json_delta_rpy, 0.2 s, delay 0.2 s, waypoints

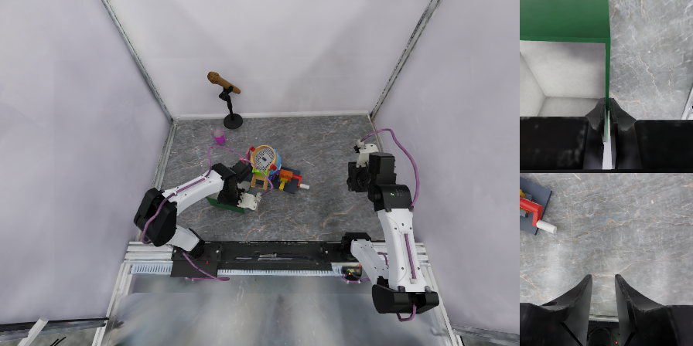R 213 -296 238, 71 5 -70, 8 -100 1, 27. L 188 188 88, -3 0 -100, -97 26 3, 3. Camera -173 0 971, 50 5 -87, 1 -100 -5

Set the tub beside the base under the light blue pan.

{"right": {"position": {"x": -0.3, "y": -0.4, "z": 0.1}, "rotation": {"roll": -0.1, "pitch": -0.2, "yaw": 0.1}}, "left": {"position": {"x": 1.2, "y": -36.8, "z": 7.9}, "rotation": {"roll": -1.1, "pitch": -4.0, "yaw": -2.8}, "grip": 0.00}}
